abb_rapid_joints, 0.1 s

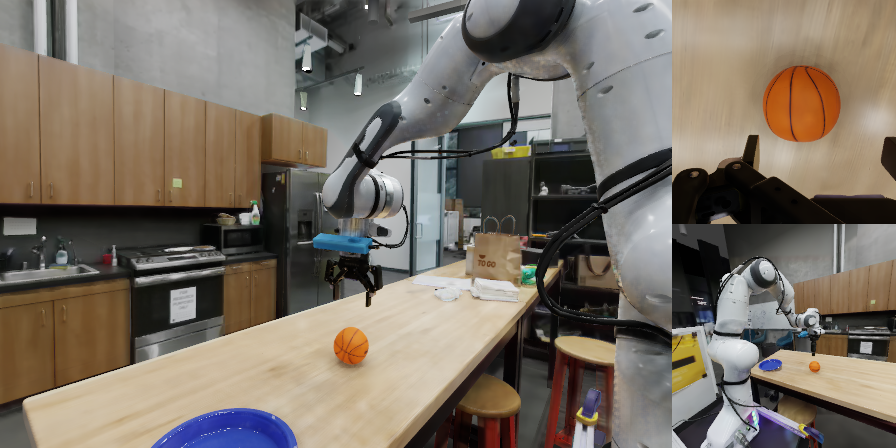R joints -7 12 -14 -122 5 137 59, 539 -197 149, 1 2 -100, 99 13 2, 88. Camera 85 464 392, 61 -79 -6, -79 -61 3
MoveAbsJ [-6.7,12.3,-13.9,-122.0,5.1,136.9,58.6], vmax, fine, tool0;
g_MoveTo 88.4;

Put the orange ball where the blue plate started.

MoveAbsJ [-6.1,11.2,-14.5,-120.7,2.6,133.9,60.9], vmax, fine, tool0;
